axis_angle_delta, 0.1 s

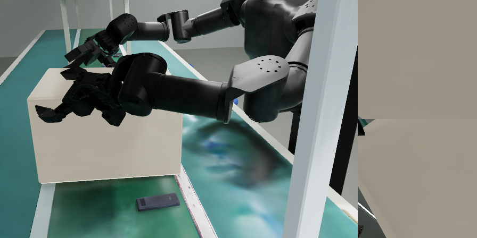R 691 -174 281, 72 66 -22, -42 65 63, 108. L 698 66 282, 65 -76 -9, 58 56 -59, 108. Camera 562 998 566, -22 -90 -38, -97 24 0

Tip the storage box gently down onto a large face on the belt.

right position: 0.2 2.7 1.2; rotation: 0.70 0.08 0.70 4.3
left position: -0.2 -2.6 0.9; rotation: -0.54 0.13 -0.83 3.5
